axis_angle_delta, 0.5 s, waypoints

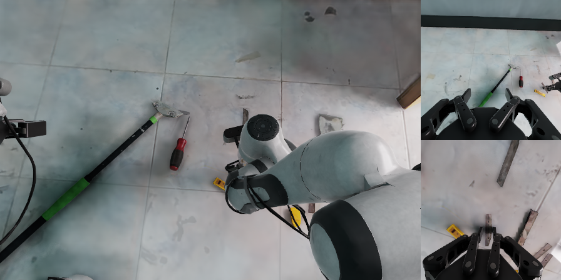R 392 -139 12, 0 -1 -100, 33 -95 1, 31. L 349 360 390, 47 -2 -88, 2 -100 3, 89. Camera 75 -49 1090, 36 3 -93, 8 -100 0

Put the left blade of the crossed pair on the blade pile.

right position: 0.0 0.0 -0.1; rotation: 0.27 -0.96 0.03 0.2; gripper: 1.7
